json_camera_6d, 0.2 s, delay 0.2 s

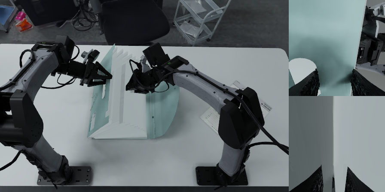R -60 -29 750, -74 32 59, 67 32 67, 26. L -143 -66 710, 87 25 43, 50 -39 -78, 42. Camera 809, 2 -44 -90
{"right": {"position": [-0.060, -0.029, 0.750], "rotation": [-0.026, -0.890, 0.455, 0.674, 0.320, 0.665], "gripper": 0.026}, "left": {"position": [-0.143, -0.066, 0.710], "rotation": [0.024, -0.889, 0.458, 0.498, -0.387, -0.776], "gripper": 0.042}}

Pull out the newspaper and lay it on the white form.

{"right": {"position": [-0.092, -0.018, 0.773], "rotation": [-0.025, -0.899, 0.438, 0.666, 0.312, 0.678], "gripper": 0.027}, "left": {"position": [-0.143, -0.066, 0.710], "rotation": [0.023, -0.888, 0.459, 0.497, -0.389, -0.776], "gripper": 0.000}}
